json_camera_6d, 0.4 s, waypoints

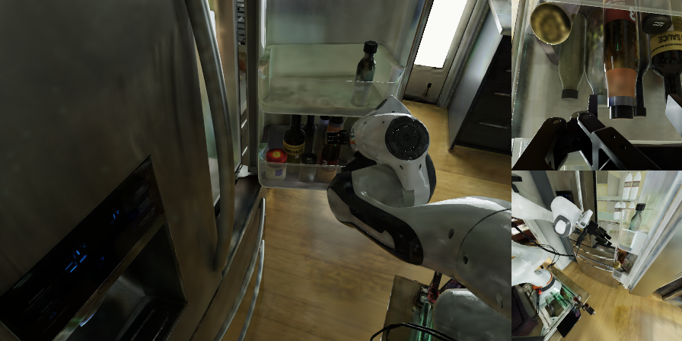R 227 -85 910, -3 -11 99, -100 4 -2, 65. Camera 1066, 0 -74 -68
{"arm": {"position": [0.227, -0.085, 0.910], "rotation": [0.041, 0.993, 0.108, -0.999, 0.043, -0.022], "gripper": 0.065}}

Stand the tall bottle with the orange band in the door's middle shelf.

{"arm": {"position": [0.228, -0.066, 0.939], "rotation": [0.039, 0.993, 0.112, -0.998, 0.045, -0.045], "gripper": 0.065}}
